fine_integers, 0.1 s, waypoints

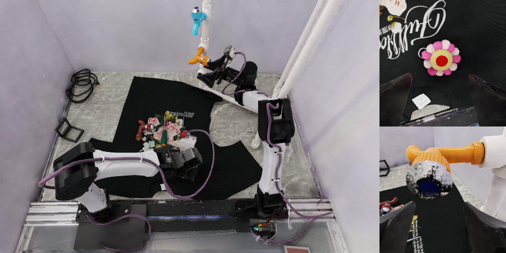R 534 -88 235, 41 91 12, 91 -40 -6, 73. L 156 11 73, 53 -20 -82, -36 -93 0, 86. Camera -190 9 945, 53 -4 -85, -2 -100 3
53400,-8835,23450,-14239,-8601,-15389,7322,15607,1085,7274,28512,-5246,8915,8597

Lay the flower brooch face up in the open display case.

53372,-8798,23434,-14226,-8594,-15462,7388,16393,984,4063,28483,-5257,8902,8697
